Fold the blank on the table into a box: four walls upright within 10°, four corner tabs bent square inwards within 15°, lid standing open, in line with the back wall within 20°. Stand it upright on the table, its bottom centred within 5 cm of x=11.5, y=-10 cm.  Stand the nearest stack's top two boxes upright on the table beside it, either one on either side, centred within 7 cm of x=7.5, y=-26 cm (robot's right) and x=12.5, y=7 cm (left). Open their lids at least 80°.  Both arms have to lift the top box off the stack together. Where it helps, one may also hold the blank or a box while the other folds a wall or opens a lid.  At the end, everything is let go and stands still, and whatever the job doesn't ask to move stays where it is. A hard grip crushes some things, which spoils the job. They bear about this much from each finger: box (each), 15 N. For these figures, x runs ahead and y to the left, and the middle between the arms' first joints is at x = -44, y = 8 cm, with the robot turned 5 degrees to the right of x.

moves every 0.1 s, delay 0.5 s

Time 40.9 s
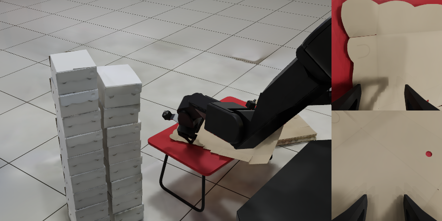C529 R572718583431569479470499595041e675659576 L523715577513591539540459582047e547652491

R501505496 L502497501502500500492
R501505496 L502497501501500500492
R502505496 L502497502502500500492
R502505496 L500496503502500500492
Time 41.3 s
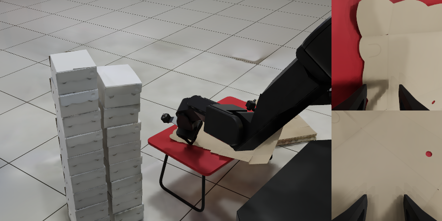C529 R572718583431569479470499595041e675659576 L522716576514591538539460583034e547653490

R501505496 L501497502501500499492
R501505496 L500499500500500500493
R501505496 L500499500500500500495
R501505496 L500499500500500500495
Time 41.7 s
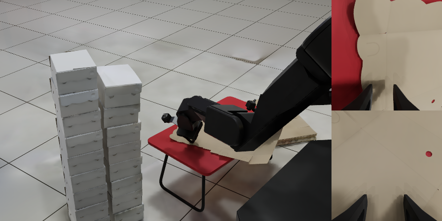C529 R572718583431569479470499595041e675659576 L523716576514591539540459582021e547653489

R502505496 L500500500500500500495
R502505496
R501505496
R501505496
